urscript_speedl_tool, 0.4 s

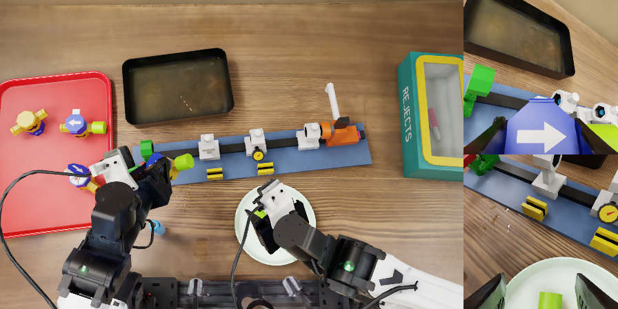R 56 791 148, -51 62 59, 79 7 61, 49. L -150 731 217, 20 50 84, 82 -55 13, 45. Camera 906, 0 95 31, 100 0 0

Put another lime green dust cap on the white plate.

speedl(in_tool([0.110, 0.000, 0.032, 0.54, 0.05, -0.44]), a=5) # right
rq_move(119) # right
speedl(in_tool([0.000, 0.000, 0.000, 0.00, 0.00, 0.00]), a=5) # left
rq_move(165) # left
